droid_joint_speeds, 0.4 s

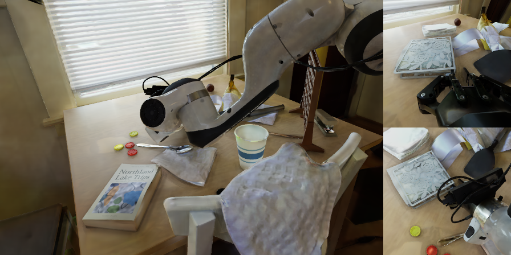R joints 32 79 -9 -48 -58 114 -60, 785 191 25, 48 -72 -51, -83 -55 0, 28. Camera 171 734 439, 64 -60 -48, -71 -70 -8

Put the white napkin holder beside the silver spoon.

[0.01, -0.01, -0.01, -0.02, 0.01, 0.01, 0.01, 0.68]
